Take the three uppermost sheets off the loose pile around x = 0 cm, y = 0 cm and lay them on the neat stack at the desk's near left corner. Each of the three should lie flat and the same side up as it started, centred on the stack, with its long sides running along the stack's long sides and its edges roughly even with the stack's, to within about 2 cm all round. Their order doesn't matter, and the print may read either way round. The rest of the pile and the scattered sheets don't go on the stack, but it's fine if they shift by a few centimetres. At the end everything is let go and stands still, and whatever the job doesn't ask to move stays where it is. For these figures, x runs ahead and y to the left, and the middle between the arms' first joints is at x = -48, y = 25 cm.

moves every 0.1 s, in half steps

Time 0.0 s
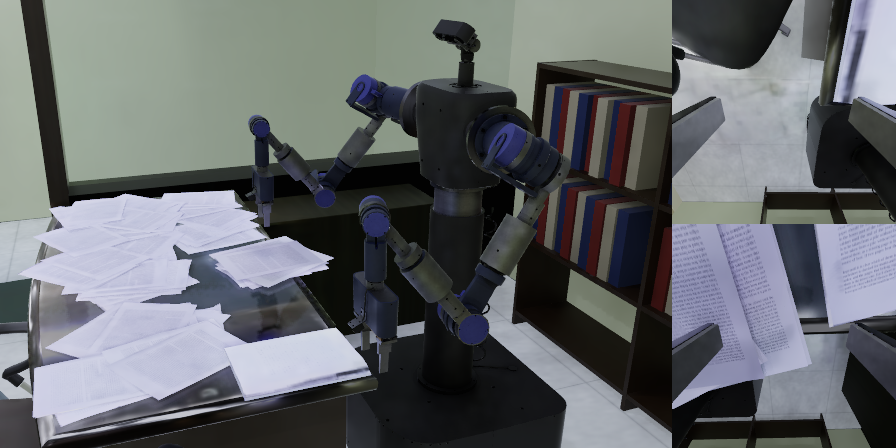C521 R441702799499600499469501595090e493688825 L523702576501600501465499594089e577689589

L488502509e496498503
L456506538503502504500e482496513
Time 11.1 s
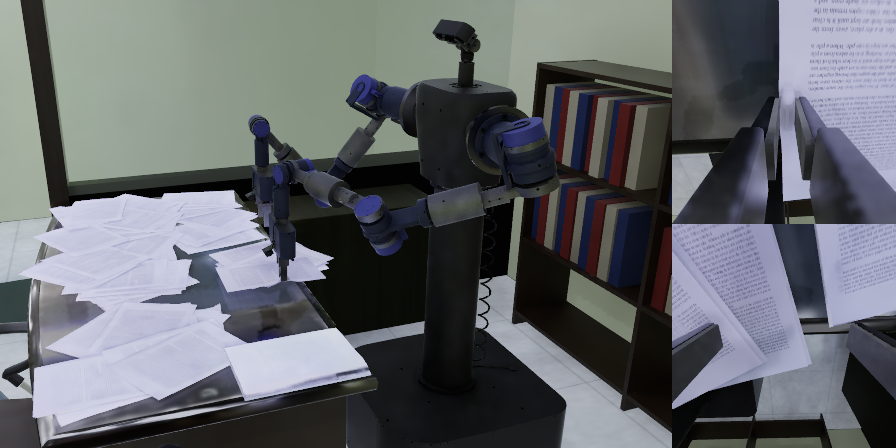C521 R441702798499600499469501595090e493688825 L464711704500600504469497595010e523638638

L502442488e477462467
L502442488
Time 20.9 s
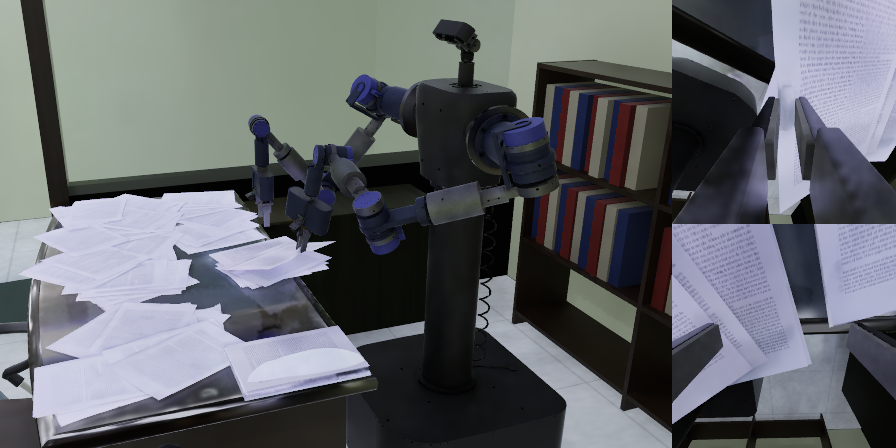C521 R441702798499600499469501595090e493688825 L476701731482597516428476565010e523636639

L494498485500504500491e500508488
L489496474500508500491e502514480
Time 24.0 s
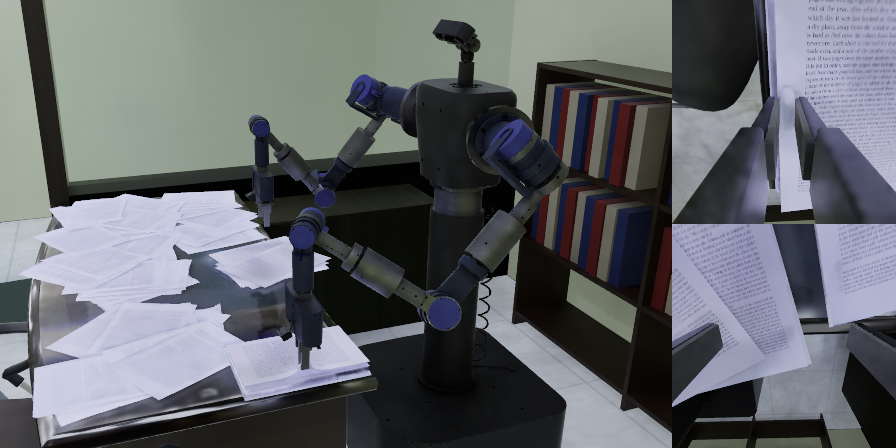C521 R441702798499600499469501595090e493688825 L484712583499600504467496594010e560676581

L504528500
L504528500500498500491
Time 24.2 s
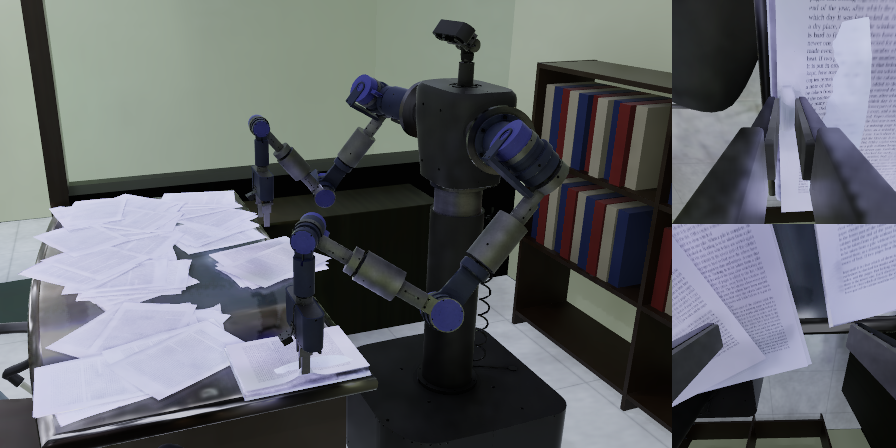C521 R441702798499600499469501595090e493688825 L484714583499600504466496594010e561677581

L502516501500498500514
L500504500500498500510
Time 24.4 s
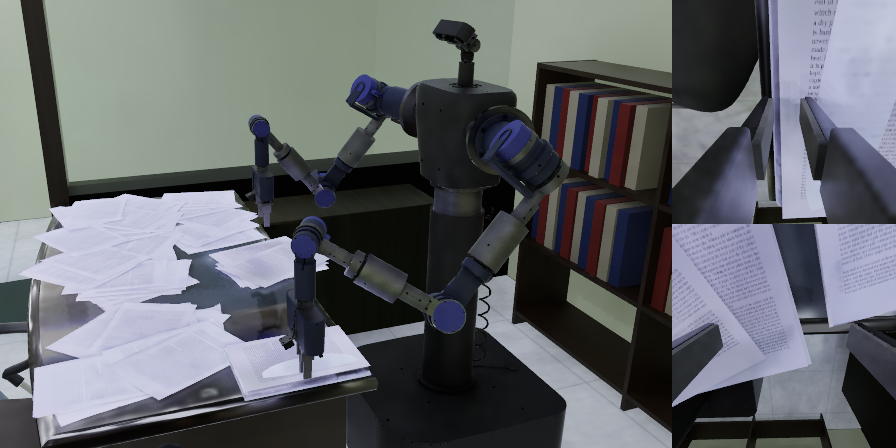C521 R441702798499600499469501595090e493688825 L485716583499600504466496594019e562678581

hold
hold
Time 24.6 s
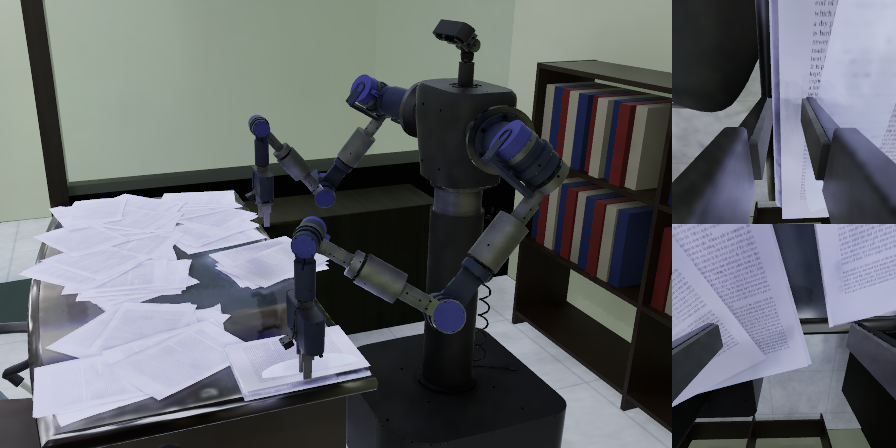C521 R441702798499600499469501595090e493688825 L484716583499600504465496594020e562678581

hold
hold
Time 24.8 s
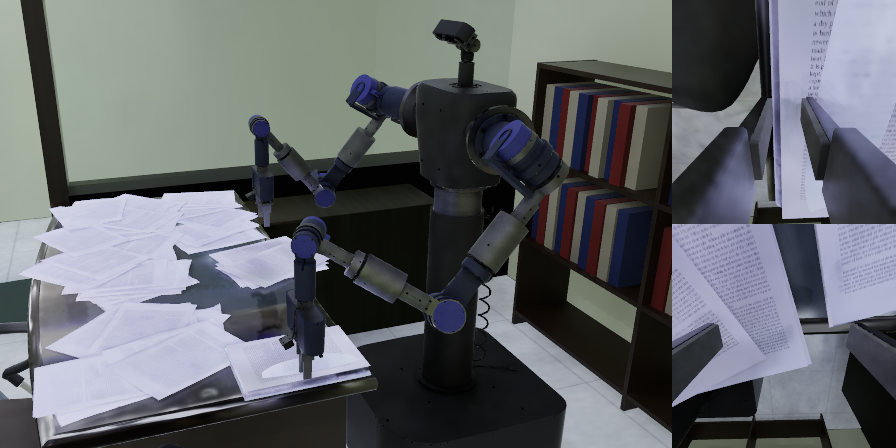C521 R441702798499600499469501595090e493688825 L484716583499600504465496594020e562678581

hold
L500476500
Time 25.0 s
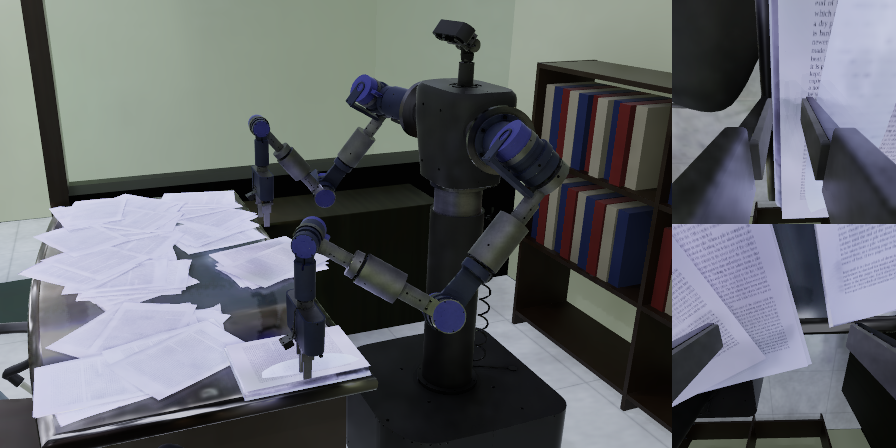C521 R441702798499600499469501595090e493688825 L485716583499600503465497594020e562678581

L500452500
L494420510
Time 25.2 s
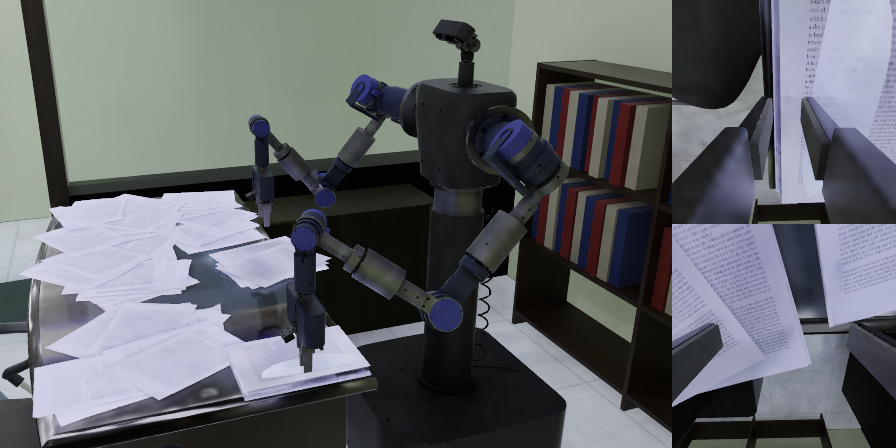C521 R441702798499600499469501595090e493688825 L485710583500600503465497594020e559676581

L492396518
L493436512
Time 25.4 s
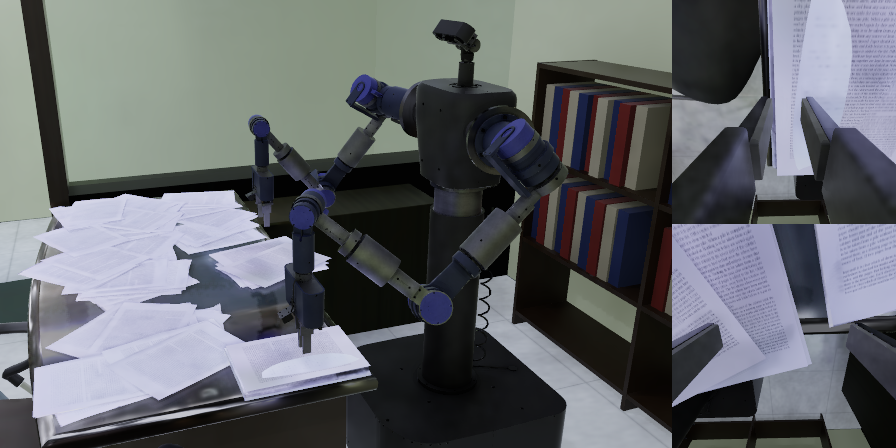C521 R441702798499600499469501595090e493688825 L484700585499600503465497594020e555673582

L496484503
hold
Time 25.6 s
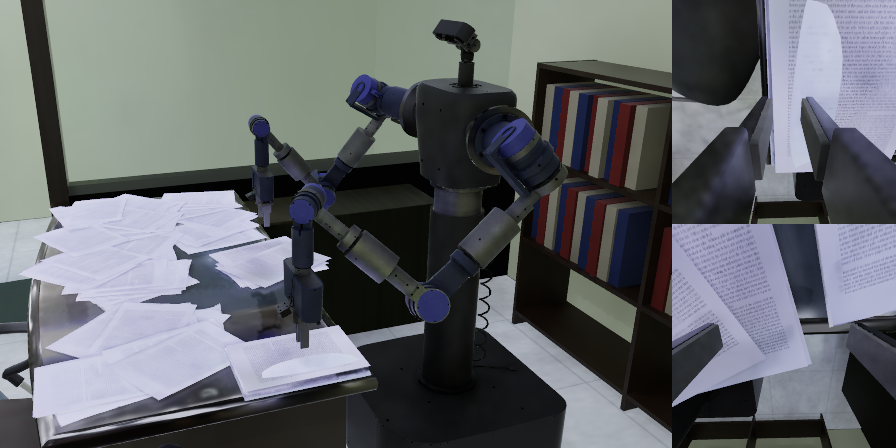C521 R441702798499600499469501595090e493688825 L483698585498600503465496594020e553672582

hold
L496502507e496498503
L485504526e491496509
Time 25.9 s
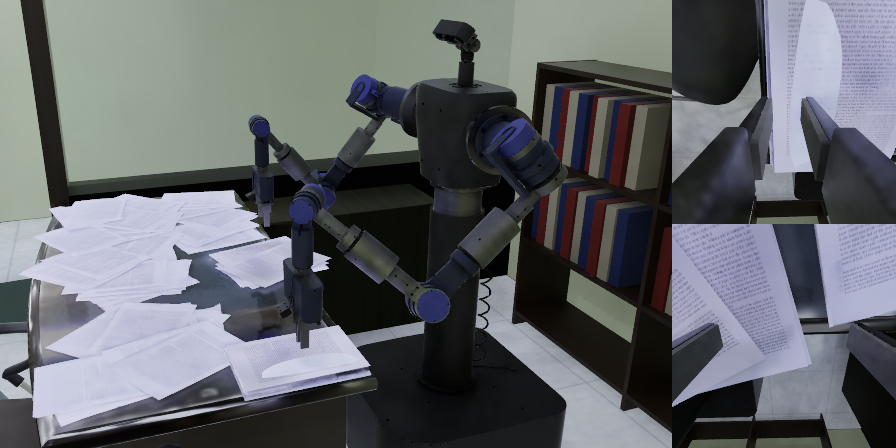C521 R441702798499600499469501595090e493688825 L483699586499600504465496593020e553672583

L473504553502500501500e484494516
L461506579503498504500e478492527
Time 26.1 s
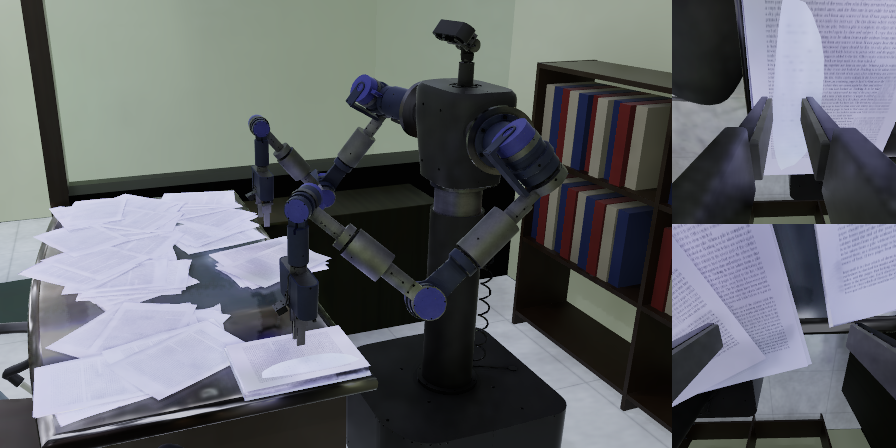C521 R441702798499600499469501595090e493688825 L480700593498600504464495593020e551671585

L453508602504496505500e473490533
L448510627504496505500e466486541
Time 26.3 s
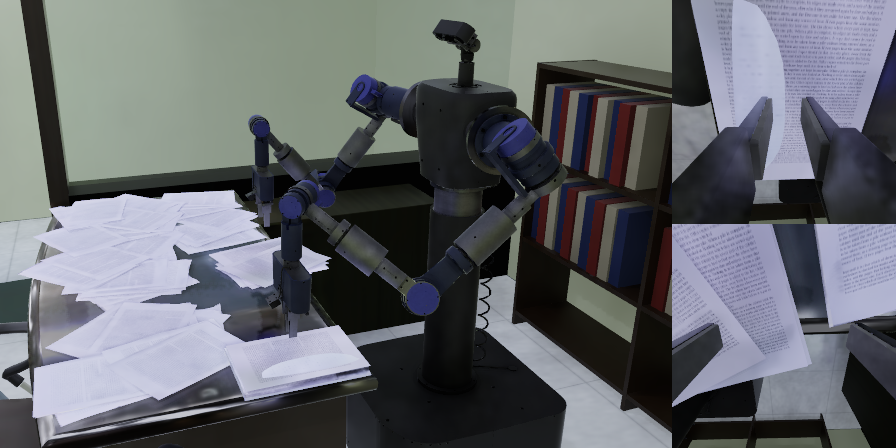C521 R441702798499600499469501595090e493688825 L474701605497600506462493592020e548670589

L447510645504496505500e462482548
L452510661506496506500e461478554
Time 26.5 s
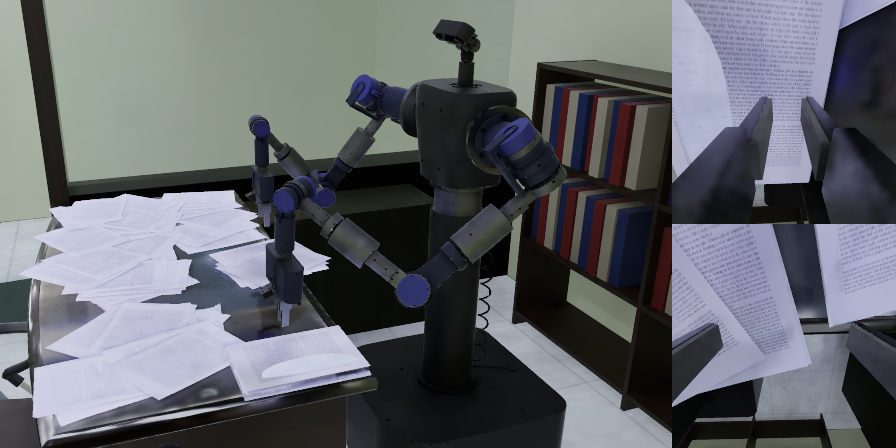C521 R441702798499600499469501595090e493688825 L468702622495600508460491591020e544668594

L460510675506494506500e460476560
L471512685505492503500e460472565
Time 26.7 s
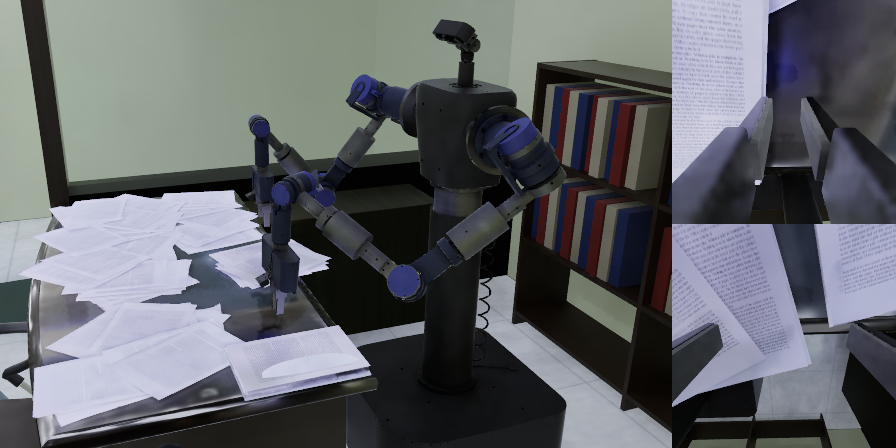C521 R441702798499600499469501595090e493688825 L464704641493599510456488589020e540665601

L480512688505490503500e459466569
L492512688507490504500e464466569
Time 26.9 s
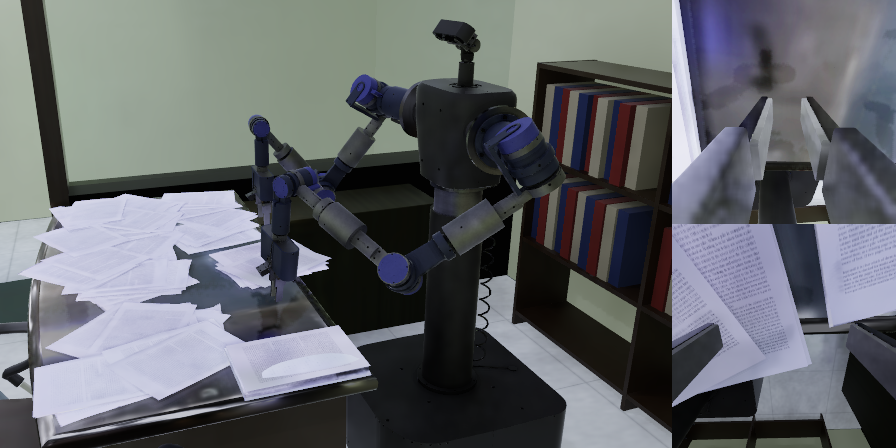C521 R441702798499600499469501595090e493688825 L463705657492599511453486587020e536663606

L503514685508488502500e467464571
L512516676506486501500e470462575
